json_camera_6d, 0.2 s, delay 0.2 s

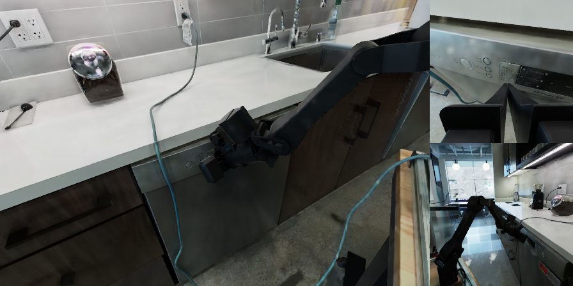R 8 49 616, -49 19 85, 72 -45 52, 0. Camera 297, -8 -82 -57
{"arm": {"position": [0.008, 0.049, 0.616], "rotation": [-0.482, -0.872, -0.083, 0.723, -0.449, 0.525], "gripper": 0.000}}

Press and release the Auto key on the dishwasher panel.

{"arm": {"position": [0.005, 0.048, 0.620], "rotation": [-0.483, -0.871, -0.084, 0.722, -0.451, 0.525], "gripper": 0.000}}
